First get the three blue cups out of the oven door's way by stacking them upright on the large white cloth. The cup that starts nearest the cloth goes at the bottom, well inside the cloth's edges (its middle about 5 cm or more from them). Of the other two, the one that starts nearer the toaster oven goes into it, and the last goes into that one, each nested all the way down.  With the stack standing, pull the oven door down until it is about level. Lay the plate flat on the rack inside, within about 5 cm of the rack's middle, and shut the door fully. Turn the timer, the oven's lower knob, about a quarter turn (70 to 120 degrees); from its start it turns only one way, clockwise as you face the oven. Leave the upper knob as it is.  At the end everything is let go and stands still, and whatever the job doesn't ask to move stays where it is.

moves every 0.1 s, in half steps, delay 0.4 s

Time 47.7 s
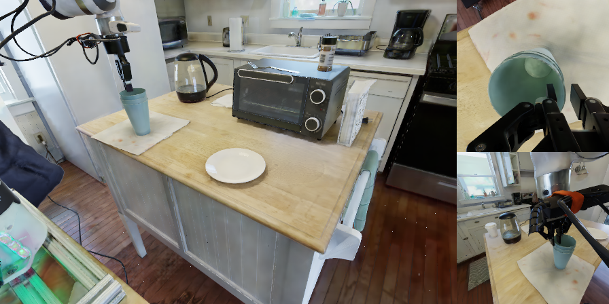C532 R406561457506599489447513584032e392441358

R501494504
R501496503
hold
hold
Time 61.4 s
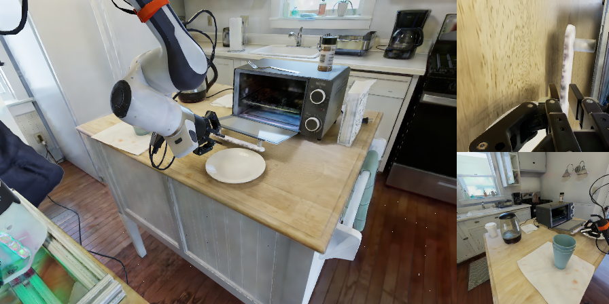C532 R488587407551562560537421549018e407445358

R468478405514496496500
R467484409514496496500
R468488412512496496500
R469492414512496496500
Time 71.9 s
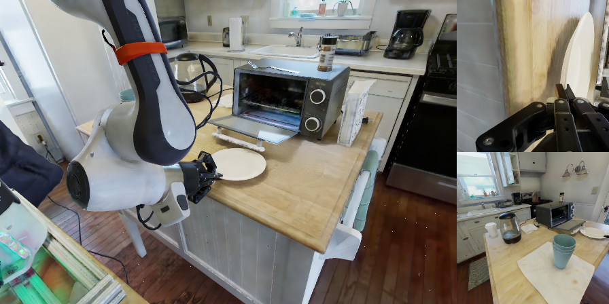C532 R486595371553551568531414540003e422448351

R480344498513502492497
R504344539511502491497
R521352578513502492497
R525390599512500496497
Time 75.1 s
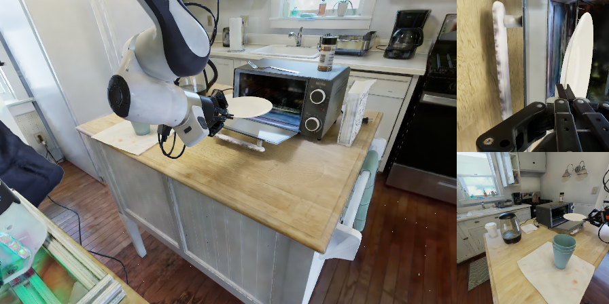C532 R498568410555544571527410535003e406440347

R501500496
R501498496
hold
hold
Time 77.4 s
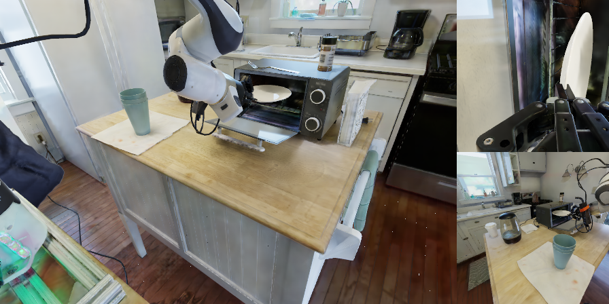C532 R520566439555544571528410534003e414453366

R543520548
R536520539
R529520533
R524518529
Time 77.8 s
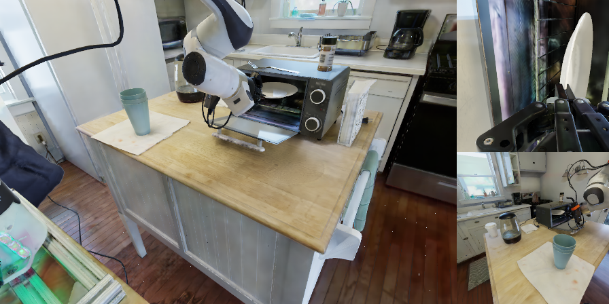C532 R528567449555545571528411535003e418460372

R516516522
R511518518495498503497
R508522515492498504497
R508526515492498504497
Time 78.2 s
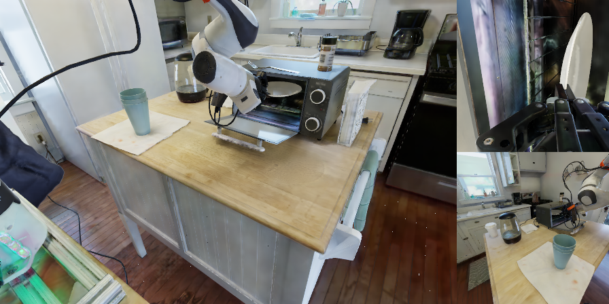C532 R532568453555545570528411535003e420464375

R508528515492498504497
R506526513493496502497
R505522510495496503497
R502516507
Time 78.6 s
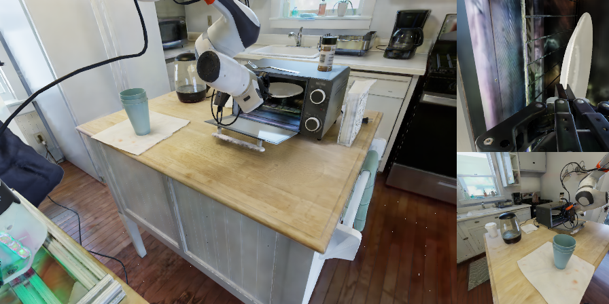C532 R534569455555547569530412536003e421467376

R501512504497498501515
R499510504496498499515
R498510506496498499514
R497512503496498501505
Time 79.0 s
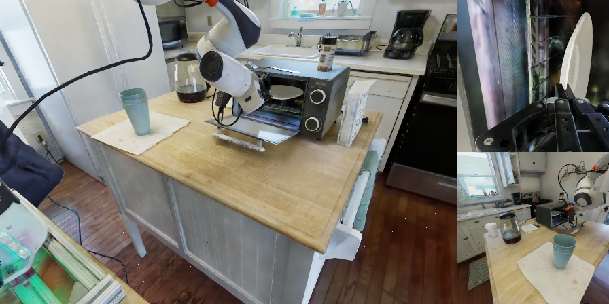C532 R535571456554548569531412537003e422469377

R497512503
R497508501
R497504501
hold
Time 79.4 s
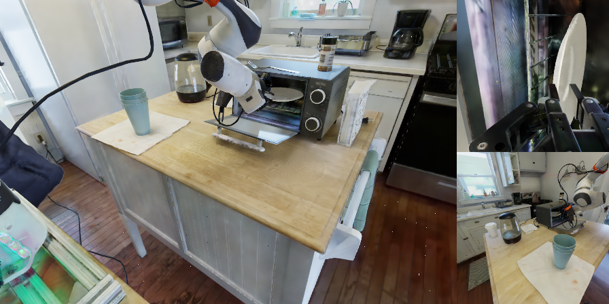C532 R535571456554548569530412538018e422469377

hold
hold
hold
hold
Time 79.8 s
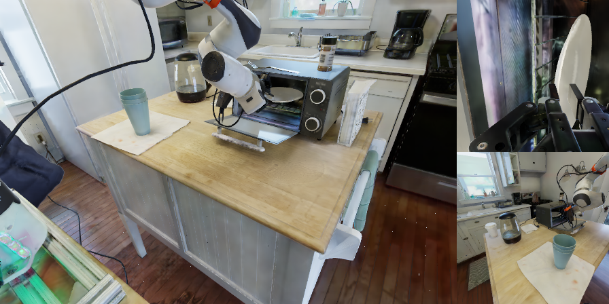C532 R534572457553549569530413539018e422469377

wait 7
R494492487
R484486478
R466480455
R448474434
R444472433
R433472428503498499512
R425472427505496497512
R421474426505496497510
R416476422503496497500
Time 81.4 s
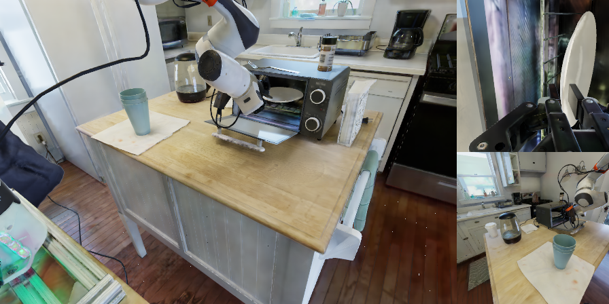C532 R531573451554552567532414541018e420466376

R414476423503498499500
R415474426
R414474428505498497500
R414474428503496497500
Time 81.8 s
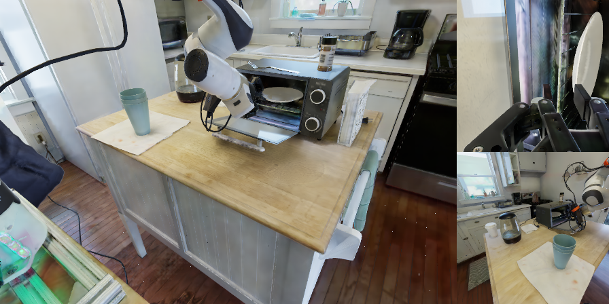C532 R523573441553554566533416542030e417458371

R418474429
R418474429503498497500
R418472429
R419472431505498497500
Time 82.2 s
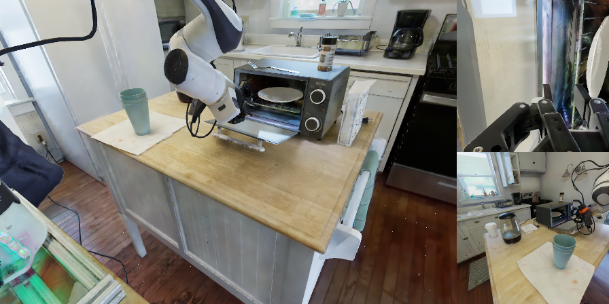C532 R512573430551557565535418544030e412451364

R421482434503498497500
R423490435503498497500
R429496441503498497500
R449510462
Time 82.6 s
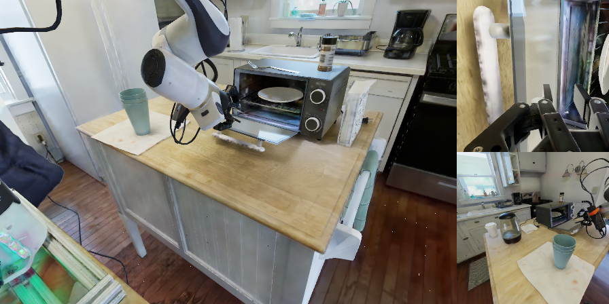C532 R502574420550559563537419546030e409445357

R472518482504498495500
R488522498504500495500
R499522504
R504524508
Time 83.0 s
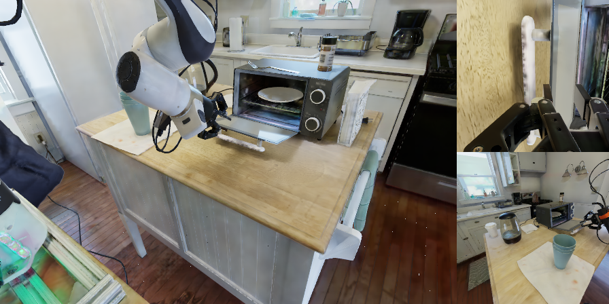C532 R492577411548562562539421548030e406442352

R508524509
R510522509500500494500
R513520511500500494500
R517516514500500494500
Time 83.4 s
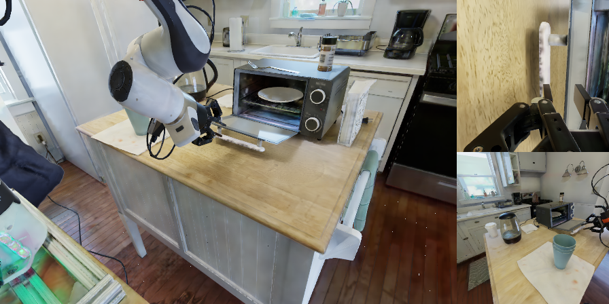C532 R490580410548562563539421548030e407442353

R516516516502500494500e503518535
R516514516502500494500e502516532
R515508513502500494500
R516504509504502495500
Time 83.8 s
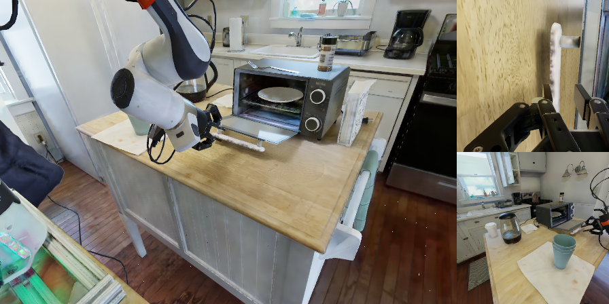C532 R490584410547563562540422549030e408444356

R516498508504502495500
R517494506506504496500
R515494505506504496500
R515494505506504496500
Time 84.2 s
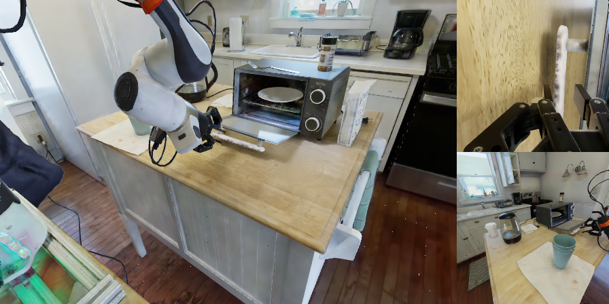C532 R490586411546563562538423550030e408445358

R511496504
R508498502
R504500501
hold
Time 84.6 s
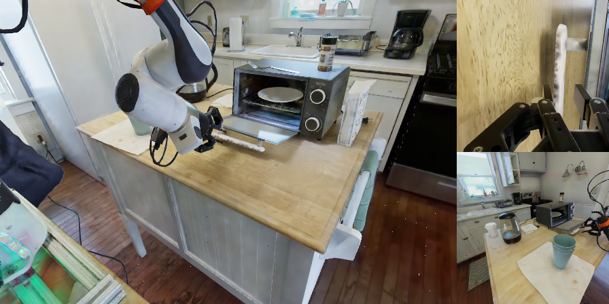C532 R491586412548562562539422549030e408445359

hold
hold
hold
hold
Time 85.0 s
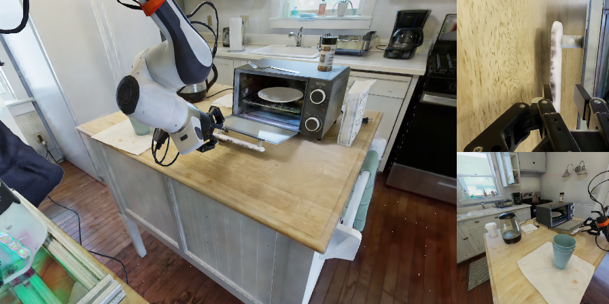C532 R492586412549561563539421547030e408446360

R506508508
R511516516
R515524520
R514528521
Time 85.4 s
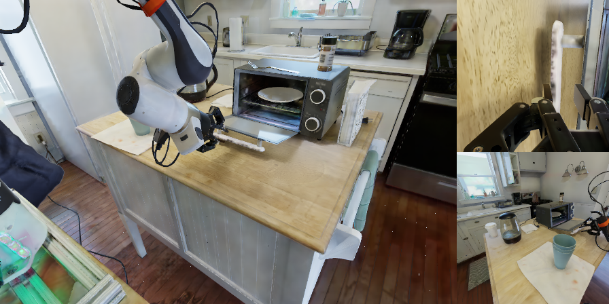C532 R492586412549561563538421548030e408446360

R511530523
R506524519
R505522518
R505520518
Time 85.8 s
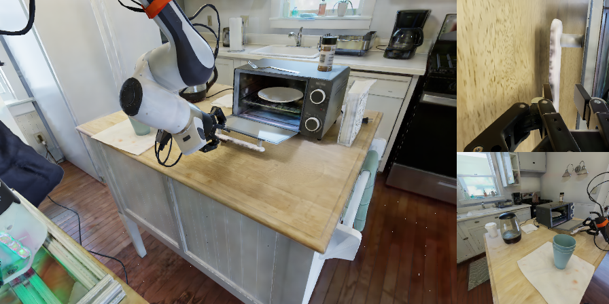C532 R494587413550560563537420548030e409448362

R506518521
R508516521
R506514521
R503510516
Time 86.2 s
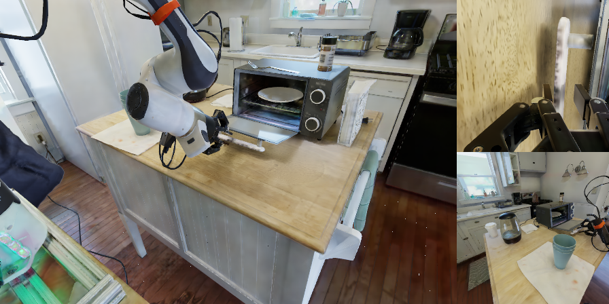C532 R495590415550561562536421549030e410450365

R500506513
R499504510
R497502510
R498502508
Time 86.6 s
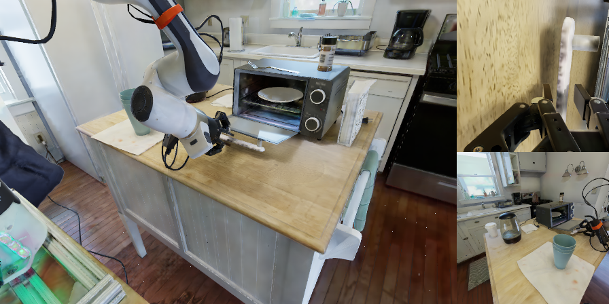C532 R496592416550561562535421549030e411452367

hold
hold
R503498497
R503498497
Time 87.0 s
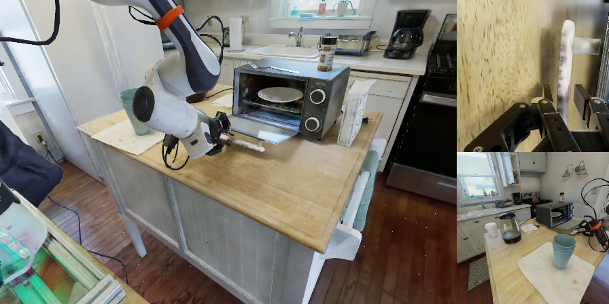C532 R496592418549561563537421548030e411453368

R503498497e494500504
hold
hold
R502486501
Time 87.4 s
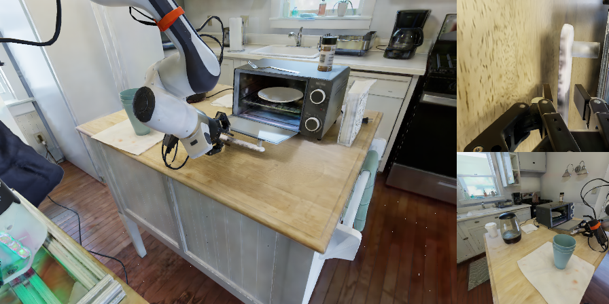C532 R496592418549561563538421547030e411453368

R503472503
R504460506
R503448509
R506418515498498499500
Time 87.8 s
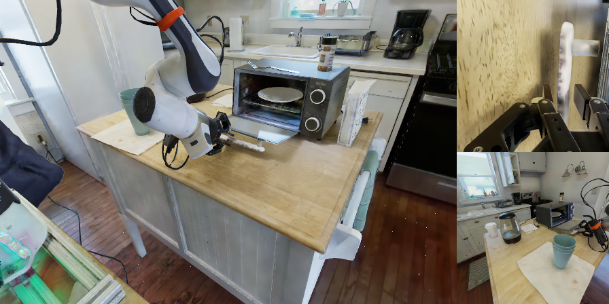C532 R496592418549561563538421547030e411453368

R508394521
R516368535
R524352544
R532352557502500501500
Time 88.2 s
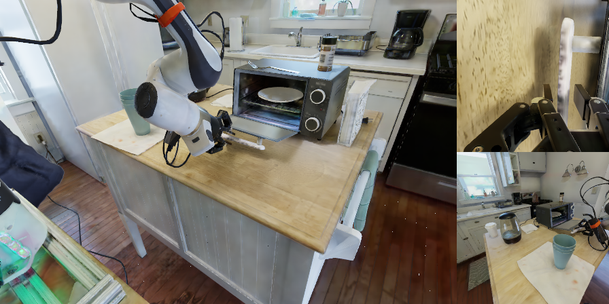C532 R497590418548562562538422549030e410451366

R538360565
R544378578
R548392585499500502500
R548418583
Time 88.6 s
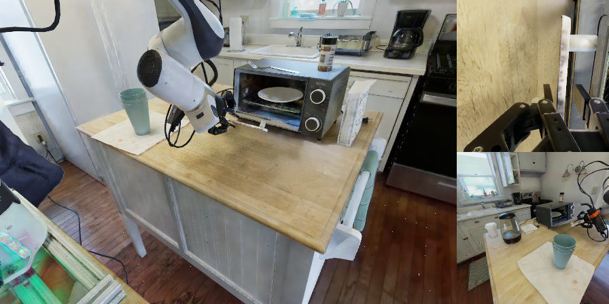C532 R503572423548563561538422550030e407446361

R548440577
R545462567
R533488547
R528502537
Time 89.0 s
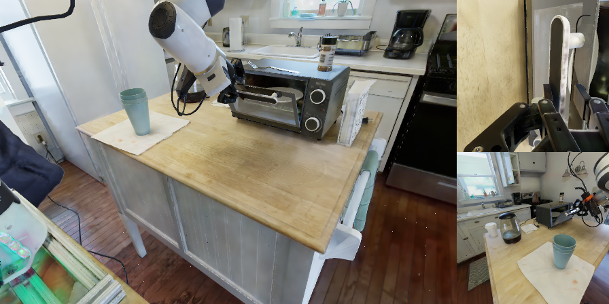C532 R510554435548563561538422550030e406444358

R525508533495500503500
R517510525
R517510525
R514512521
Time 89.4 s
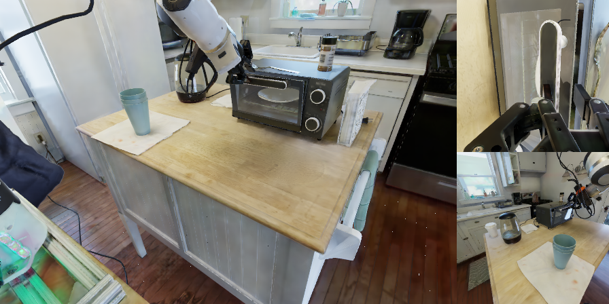C532 R516547443548562562538422549030e407446360

R514512521
R510514516
R510514516
R508514515
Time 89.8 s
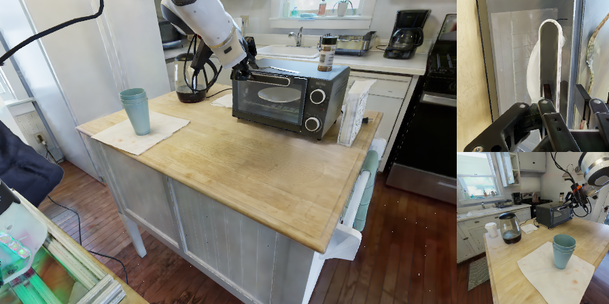C532 R519546447547563562538422550030e408447362

R510514516
R510514516
R506514513
R503516509
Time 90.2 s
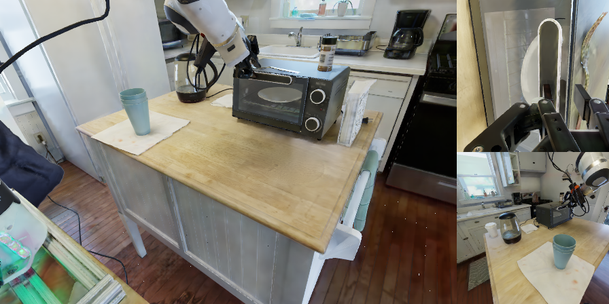C532 R521545449547563562539422550030e409449364

R500516506
R500516506
R500516506
R500516506
